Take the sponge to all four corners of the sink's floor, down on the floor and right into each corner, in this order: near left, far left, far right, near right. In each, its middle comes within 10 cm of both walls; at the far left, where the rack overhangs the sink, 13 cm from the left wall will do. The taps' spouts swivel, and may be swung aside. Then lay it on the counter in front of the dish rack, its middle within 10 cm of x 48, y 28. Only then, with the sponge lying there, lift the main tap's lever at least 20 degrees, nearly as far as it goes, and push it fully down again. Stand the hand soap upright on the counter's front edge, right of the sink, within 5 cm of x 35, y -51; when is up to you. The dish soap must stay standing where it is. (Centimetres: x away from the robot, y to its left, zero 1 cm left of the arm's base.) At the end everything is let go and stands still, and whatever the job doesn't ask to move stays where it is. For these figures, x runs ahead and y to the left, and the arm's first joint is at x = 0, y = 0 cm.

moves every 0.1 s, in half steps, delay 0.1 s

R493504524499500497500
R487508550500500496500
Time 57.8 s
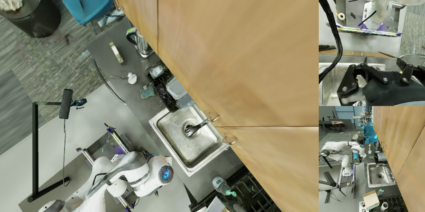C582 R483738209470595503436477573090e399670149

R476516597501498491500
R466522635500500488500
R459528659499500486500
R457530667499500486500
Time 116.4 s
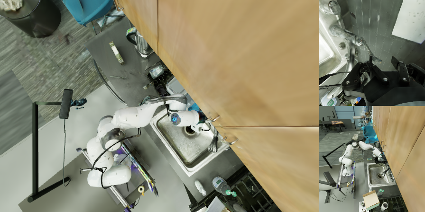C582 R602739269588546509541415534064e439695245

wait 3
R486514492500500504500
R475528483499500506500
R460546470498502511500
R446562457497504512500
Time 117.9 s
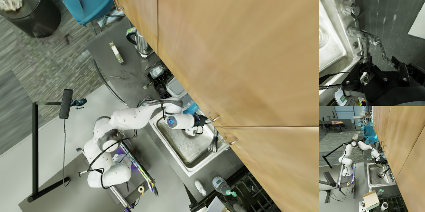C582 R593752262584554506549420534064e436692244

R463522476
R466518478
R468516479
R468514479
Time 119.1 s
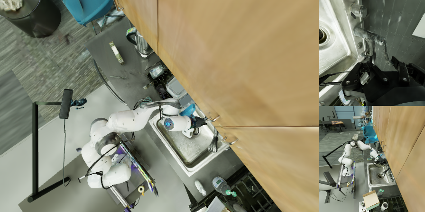C582 R588754261583556506550421535064e433688240

R502504492
R502504492
R502504492
R502504492
R502504492
R509496496
R515488502499500497500
R518478505500500496500e503508506
R518468508500500493500
R498456508501500491500
R480444507502498489500
R461436508502498489500
R449436508503496490500
R448434507503496490505
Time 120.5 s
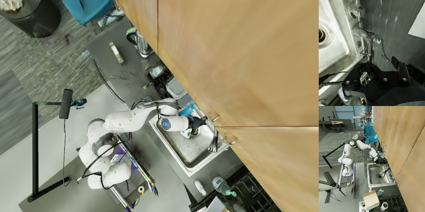C582 R583749260585552507547419535064e428686239

R450436506503496490505e438478476
R453434505502496492512
R457430507503498490508
R457426510502498489514e433496484
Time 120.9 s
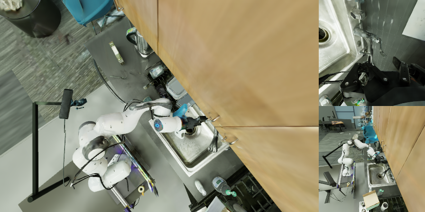C582 R575744259586550508545418535077e420683235

R458424513504498489508e430500485
R464428514504498489511
R470430513504498489505
R485438514503500490500
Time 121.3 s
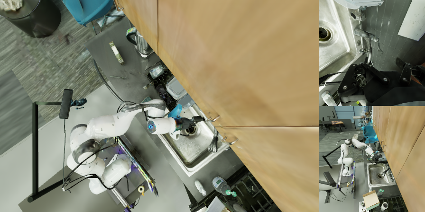C582 R567739259587549510543417536090e412681232

R498444515503500490500e470518508
R507448516503502490500
R512450516505502491500
R512450519505502491500
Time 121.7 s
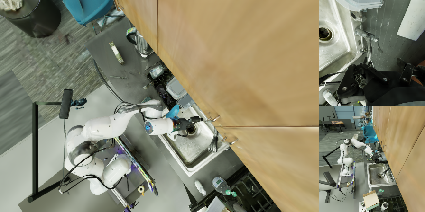C582 R565739258587548510542417536090e409681231

R513450521505502491500
R512456523504500493500
R509468521e490516513
R505482515
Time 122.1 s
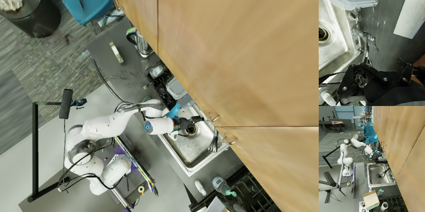C582 R566733260589545510540415534090e408683232

R503494506
hold
R502502497
R502504497
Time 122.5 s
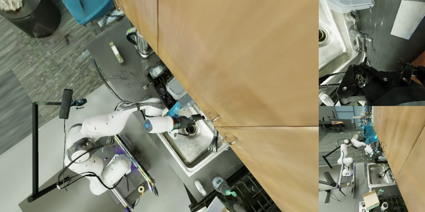C582 R567732261589545510539414534090e407684234

R503504495
R502504497
R502504497
R502504497
R502504497
